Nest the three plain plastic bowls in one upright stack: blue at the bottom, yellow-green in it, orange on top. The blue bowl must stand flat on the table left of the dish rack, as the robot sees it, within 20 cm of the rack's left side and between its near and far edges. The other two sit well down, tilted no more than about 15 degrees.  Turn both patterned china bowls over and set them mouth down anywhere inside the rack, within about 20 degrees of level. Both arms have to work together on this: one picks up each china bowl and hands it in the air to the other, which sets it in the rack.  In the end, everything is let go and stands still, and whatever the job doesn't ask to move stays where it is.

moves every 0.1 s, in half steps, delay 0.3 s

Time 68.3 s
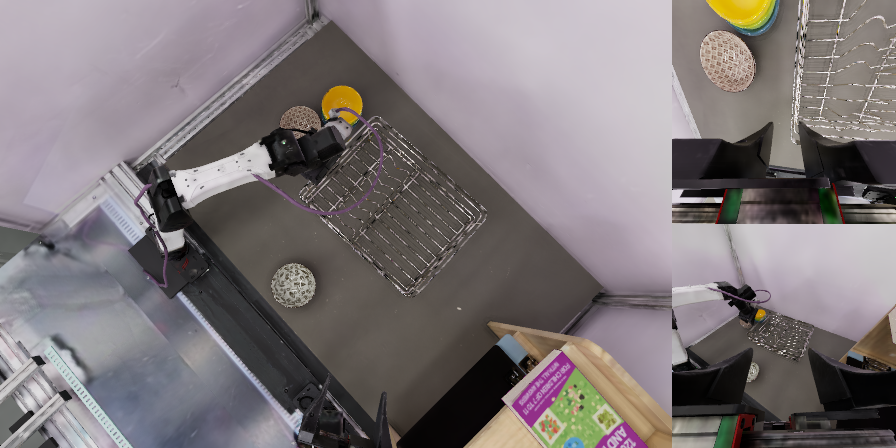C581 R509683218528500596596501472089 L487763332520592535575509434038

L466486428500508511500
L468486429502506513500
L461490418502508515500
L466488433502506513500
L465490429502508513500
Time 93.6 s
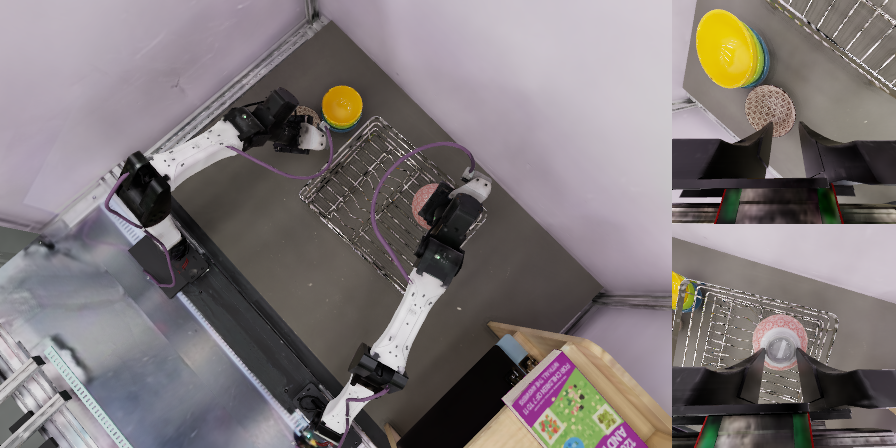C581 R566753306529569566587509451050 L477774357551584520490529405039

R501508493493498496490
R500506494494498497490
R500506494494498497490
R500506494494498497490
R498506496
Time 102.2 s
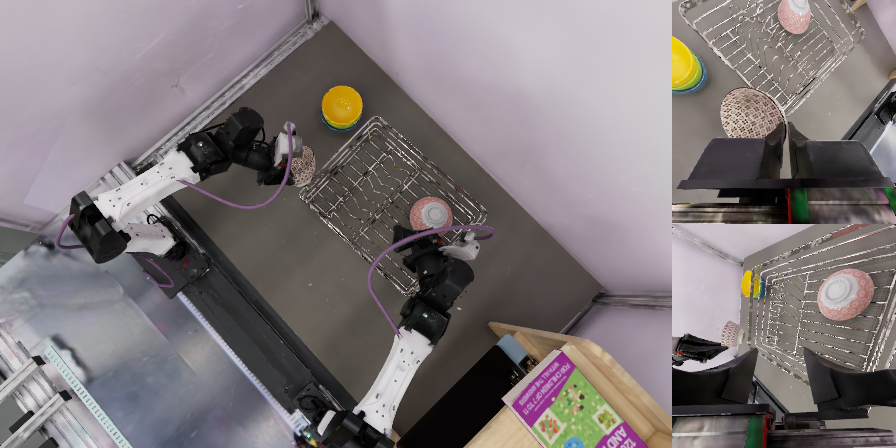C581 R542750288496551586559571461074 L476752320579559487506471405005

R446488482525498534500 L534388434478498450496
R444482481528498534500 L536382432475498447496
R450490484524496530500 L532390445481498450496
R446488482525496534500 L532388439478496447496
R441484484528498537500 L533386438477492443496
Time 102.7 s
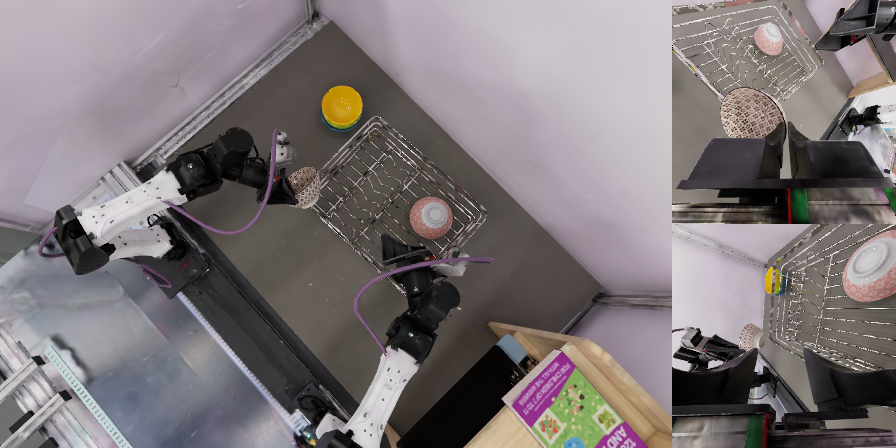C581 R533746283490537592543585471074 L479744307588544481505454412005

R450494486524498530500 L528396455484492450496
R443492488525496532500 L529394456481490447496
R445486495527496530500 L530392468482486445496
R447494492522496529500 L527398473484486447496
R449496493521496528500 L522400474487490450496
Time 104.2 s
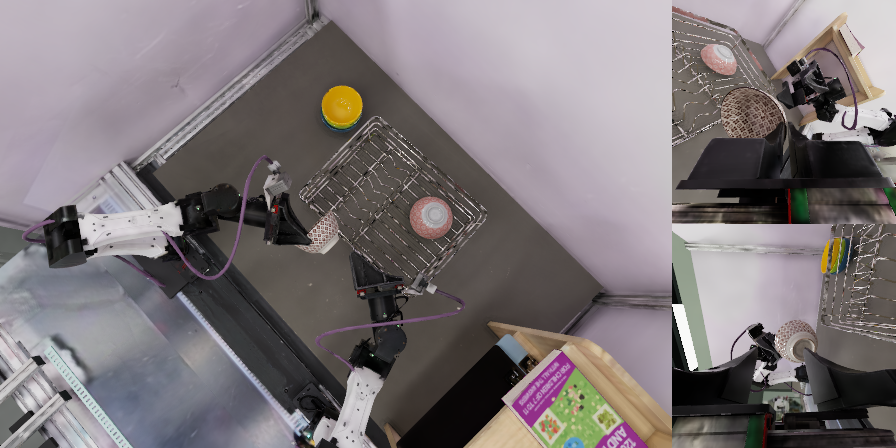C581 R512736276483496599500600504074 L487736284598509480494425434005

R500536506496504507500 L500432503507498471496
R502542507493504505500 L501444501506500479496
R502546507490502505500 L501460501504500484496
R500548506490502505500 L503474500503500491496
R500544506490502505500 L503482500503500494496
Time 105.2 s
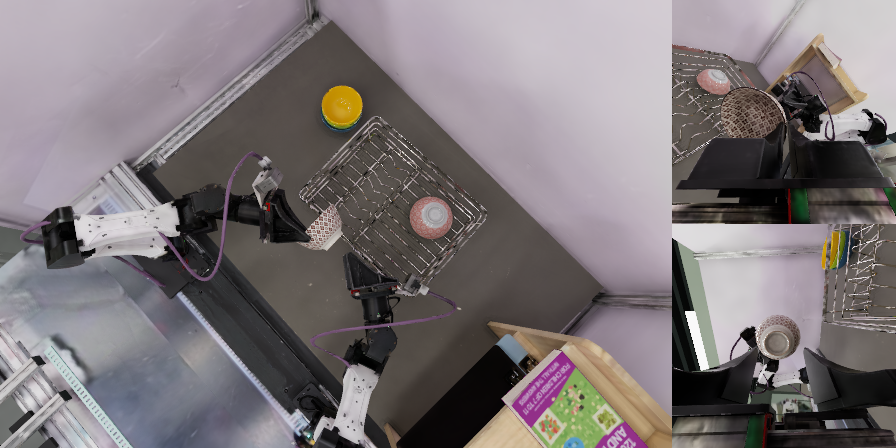C581 R509740276486494599492600505074 L487726284598495482484429432005

L501506501
L501506501
L500506500
L501506501
L501506501
L500506500
L501506501
L500506500
L500506500
L500506500
L500506500
L500504500
hold
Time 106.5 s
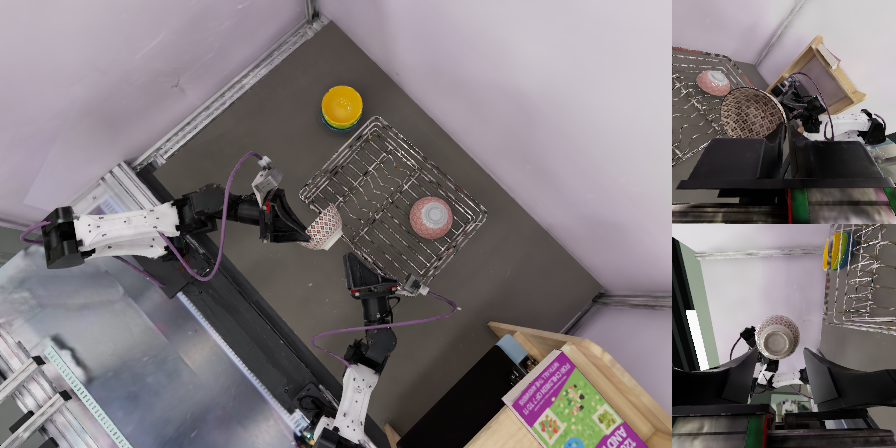C581 R509739276486493599493600506074 L487725284598495482484429432005

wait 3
R488494510501502501500
R477488519503504503500
R475486521503506503500
R484486523503508503500
R497484521503510503500
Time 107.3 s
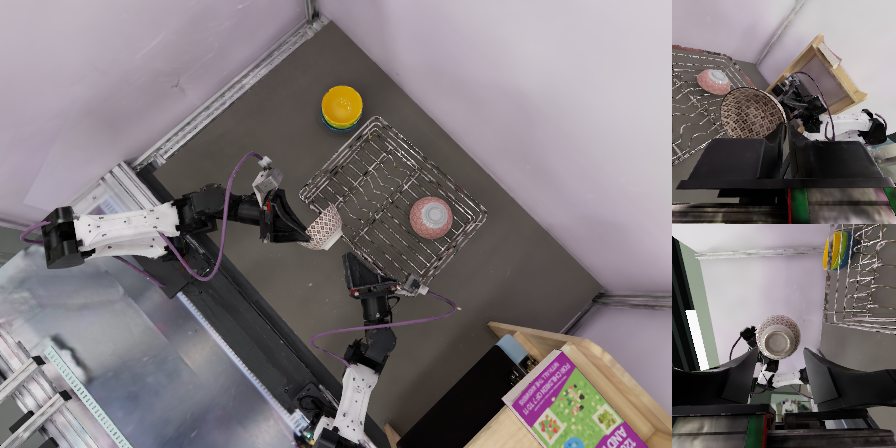C581 R508739277485493599493600506074 L487726284598496482484429432005

R499484521503510503500
R499482521503508503500
R503486517501508501500
R505490518501506501500
R502492518501506501500
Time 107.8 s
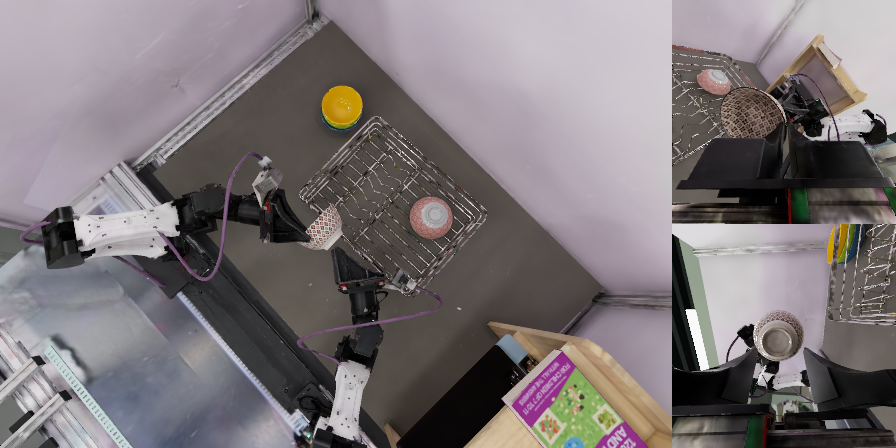C581 R502738280486492599492599507074 L487726284598496482484429432005

R499492521
R499492518
R503490514
R509490511
R509490508
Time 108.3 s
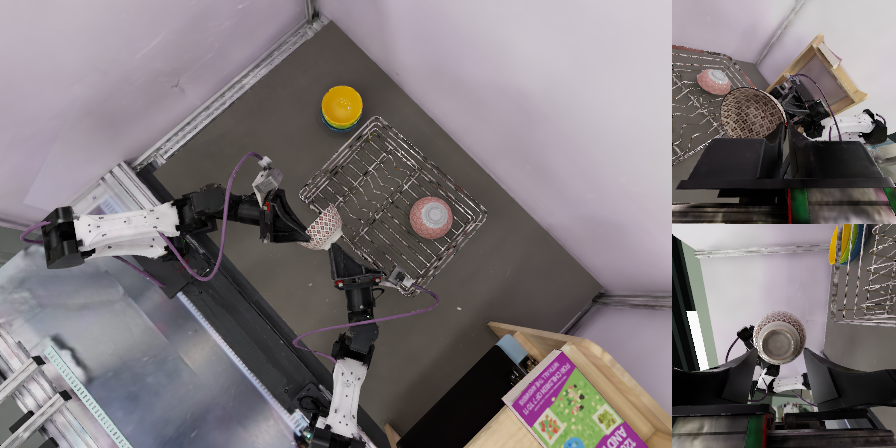C581 R500738282488492599492599507074 L487726284598496482484429432005

R507490510
R506492508
R507494507
R504498504
hold
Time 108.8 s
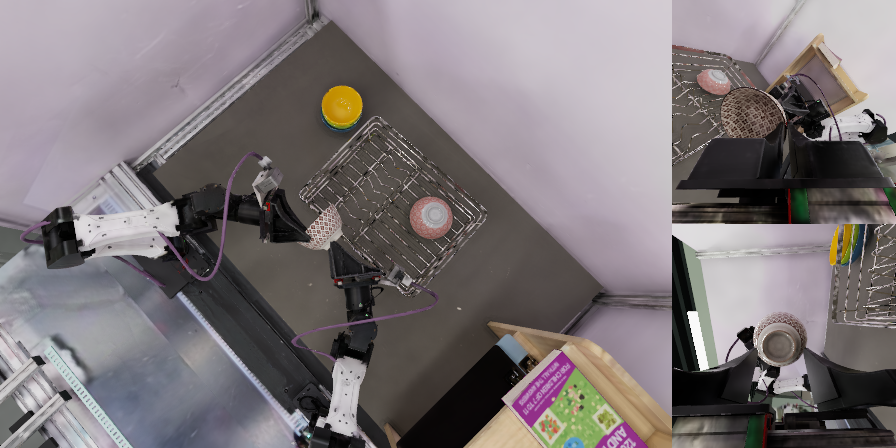C581 R500737283489491599492599508074 L487726284598496482484429432005

hold
hold
hold
R500502500499500501460
R500502500499500501460
R500500500500500500460
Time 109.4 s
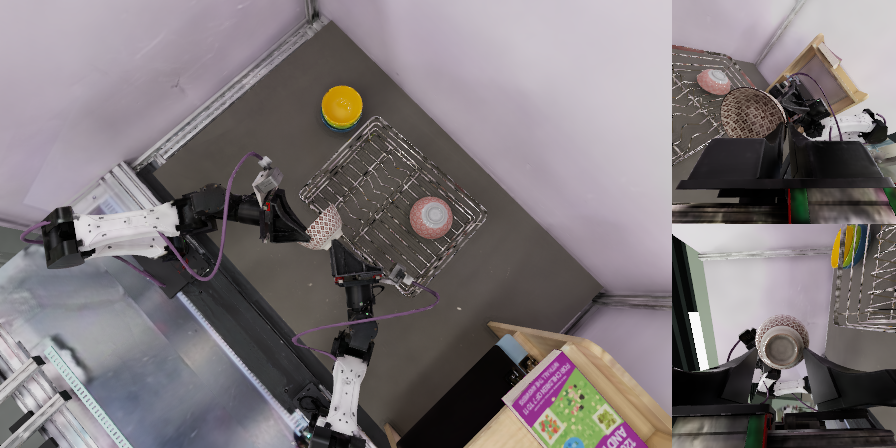C581 R501736283489490599492599509074 L487726284598496482484429432005

R497496497500498500460
R496496499500498500460
R496498499500498500460
R497498497
R497498497
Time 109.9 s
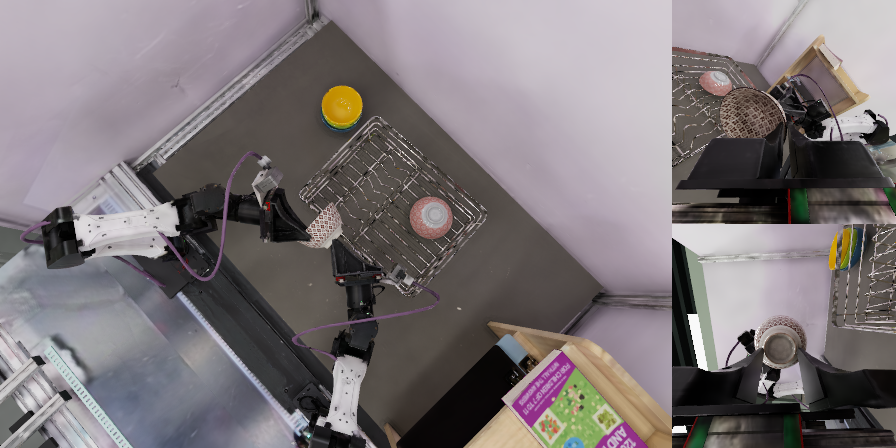C581 R502737284491491599492599508055 L487726285598496483485429431005

R499498499
hold
R499498499
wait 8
R499496499
hold
hold
hold
hold
hold
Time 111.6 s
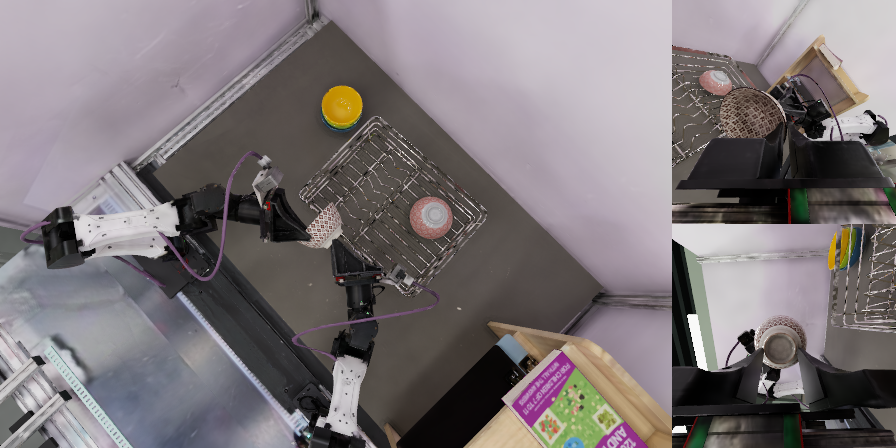C581 R502737284491492599492599507055 L487726285598496483485429432005

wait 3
L501502499500500500535
L501500499500500500535
L500502500500500500529
R503486500508504500490 L503508508
R506480500510504498490 L503512511499494504500
R506480500510504498490 L503512511499494504500
R506482500510504498490 L503512511499494504500
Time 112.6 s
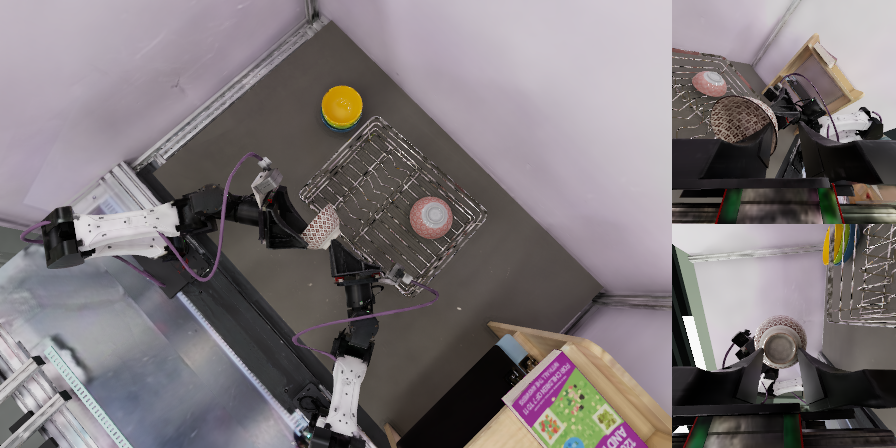C581 R501739283488496599491599503055 L487724283598494480481429432038

R506484500508504500490 L482512513499494504500
R503490500506502500490 L458514516499496504500
R514500494500502497490 L431518521499496504500
R524508486495502493490 L413524526499498507500
R529510483491500492490 L423530519499502510500
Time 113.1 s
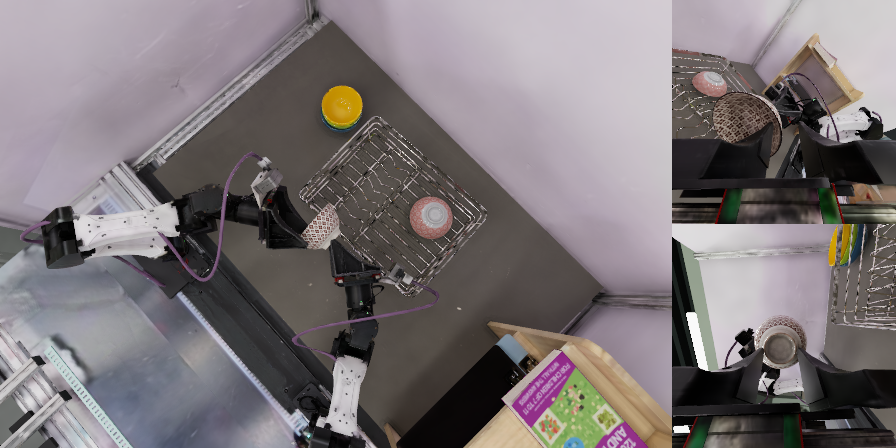C581 R501737283488492599492599507055 L486724283598493480481429432038

R532512483485498481490 L427538520496506513500
R528514485478492474490 L430546522494508516500
R518512489478490471490 L439552522492508517500
R520512494472486466490 L443546515492510517500
R522518493469486460490 L447540508492514514500
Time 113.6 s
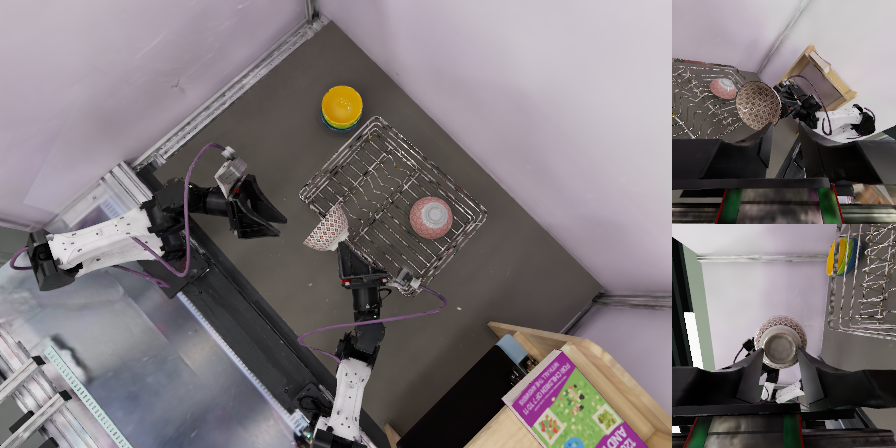C581 R506737282491493599497600506055 L472721290598489485482432429038

R527526495462484456490 L462540503492512514500
R530532495460484455490 L479538497491512513500
R527538495457484455490 L492534485491512513500
R524546495454482455490 L498532487490510510500
R524556498452482455490 L500530492490506510500
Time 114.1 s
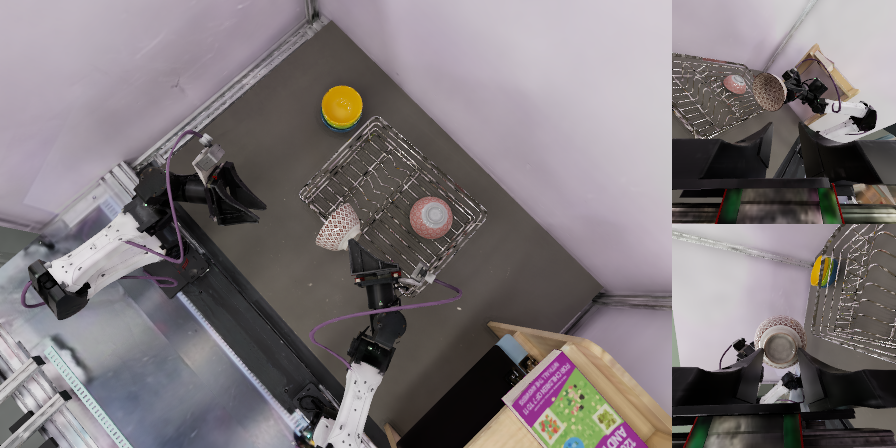C581 R512735283488505599517598497055 L462723297599491487485433428038

R524568500450484457490 L500528497490504510500
R525578499448484460490 L501524499492502509500
R530580497448488460490 L500518500495500506500
R532574497449488458490 L501512501
R532568497450490457490 L501506501
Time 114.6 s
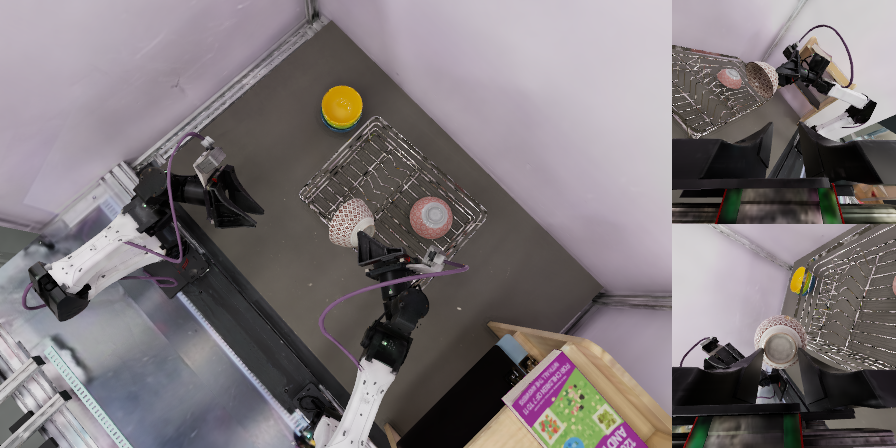C581 R520734286488526596550585483055 L460725295598493482482431430038

R527566498452488455490
R521566498452488455490
R518568495450488457490
R521568492450488457490
R524568489450488457490
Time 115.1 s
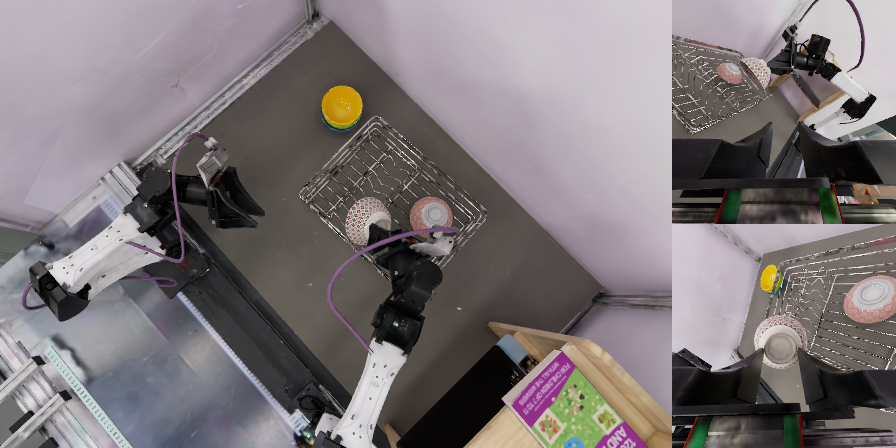C581 R528739290496547588572562470055 L460727295598495482484429431038

R522564488453488457490
R515556481459492468490
R510552477462492473490
R508548477465492476490
R509544481468492476490
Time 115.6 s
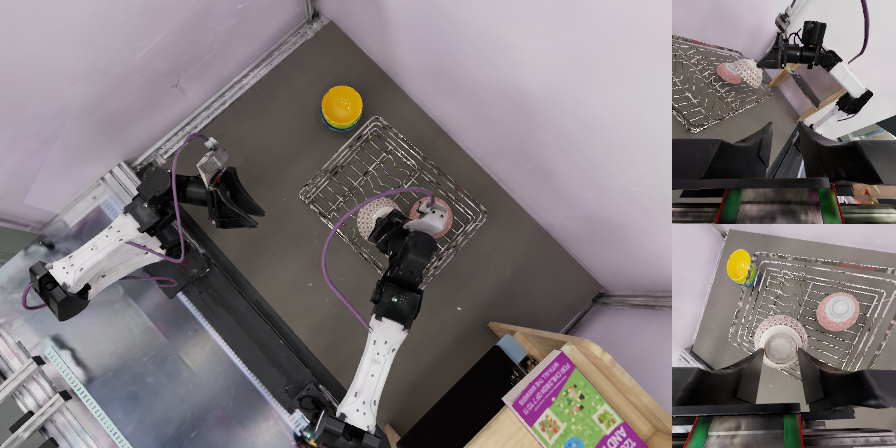C581 R533745294508562578588533465055 L460727294598495482484429431038

R508542483470494480490
R506544481470494480490
R506542481470494480490
R506540479470494480490
R503536479474494487490
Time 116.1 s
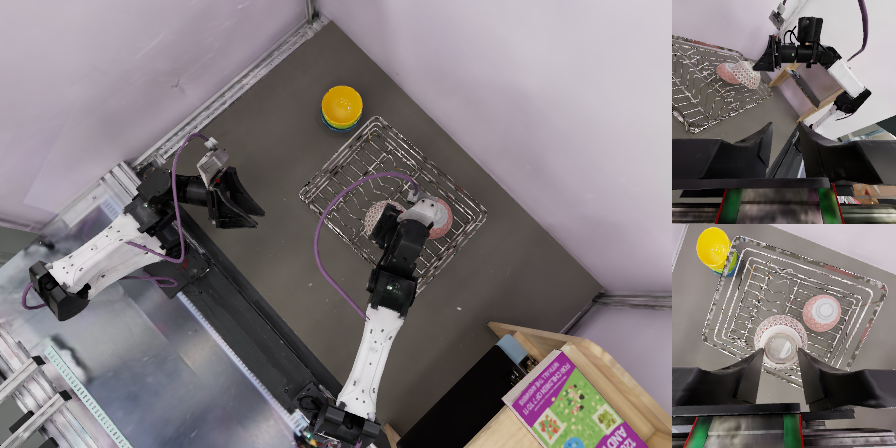C581 R536748295516569571592515465055 L460727295598495482484429431038

R500532476477496492490
R498528476480496498490
R496526477482498499490
R495524479483498501490
R495526479483498501490
